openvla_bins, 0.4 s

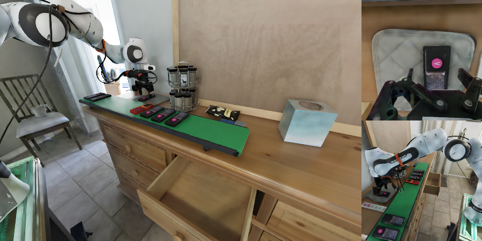R -243 -166 976, 3 89 46, -82 -24 52, 88. Camera 335, -4 -88 -47

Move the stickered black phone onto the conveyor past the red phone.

128 135 132 128 128 128 254
